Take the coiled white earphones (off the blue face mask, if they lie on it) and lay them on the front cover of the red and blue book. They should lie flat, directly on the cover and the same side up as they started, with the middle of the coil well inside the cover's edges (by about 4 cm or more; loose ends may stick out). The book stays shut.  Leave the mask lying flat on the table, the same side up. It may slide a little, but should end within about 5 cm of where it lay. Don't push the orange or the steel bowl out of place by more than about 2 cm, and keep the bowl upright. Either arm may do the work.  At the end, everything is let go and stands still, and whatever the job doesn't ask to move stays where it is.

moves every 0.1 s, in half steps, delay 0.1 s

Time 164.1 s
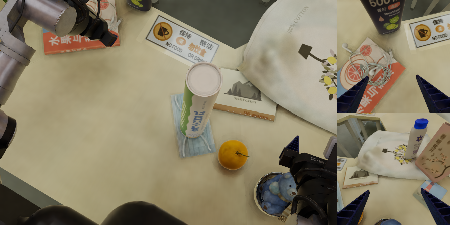C576 R580729291529560575594497466104e537722195 L453760376531588535575500434096e404698294

done
